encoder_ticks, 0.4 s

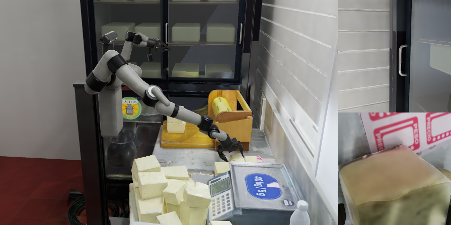R joints -49 11 -42 -34 -37 0 -37, 658 -187 51, 48 8 -87, 86 12 49, 75. L joints 27 55 119 -127 -11 -86 -72, 245 435 494, 90 33 -29, -35 94 -1, 89. Camera 498 -1750 857, -10 93 -34, 99 11 0
1488,2169,1566,1661,1631,2050,1623,75,2359,2674,3397,601,1928,1068,1227,89

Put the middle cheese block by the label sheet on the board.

1490,2166,1561,1666,1627,2052,1611,44,2357,2673,3395,605,1926,1063,1228,89
